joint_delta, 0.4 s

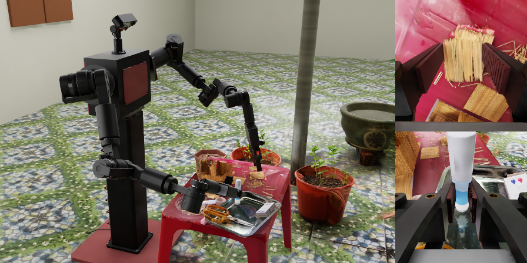R joints -75 73 122 -63 82 91 -93, 585 -231 78, 17 85 -50, 98 -19 0, 14. L joints 15 98 -48 -38 -37 89 -83, 592 119 49, 18 10 -98, 45 -89 -1, 50. Camera 939 -1676 886, -32 88 -34, 94 34 0

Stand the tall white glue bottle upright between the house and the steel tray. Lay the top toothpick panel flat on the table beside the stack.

R500497505482502508516493 L497486526490471495492494
